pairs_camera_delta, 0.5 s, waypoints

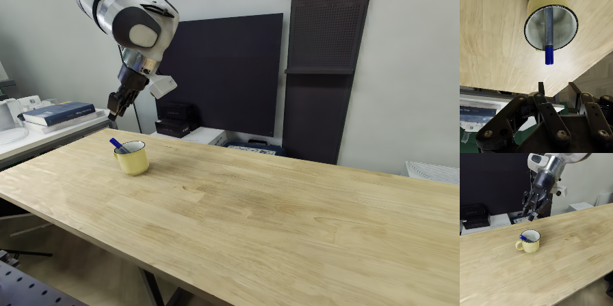R -345 -117 680, -57 70 43, -9 46 -88, 40. Camera 392, -6 -88 -47

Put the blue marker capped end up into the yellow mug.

position x=-1 y=-1 z=-1 rotation rx=+0.5 ry=-0.2 rz=+0.2 grip=+1
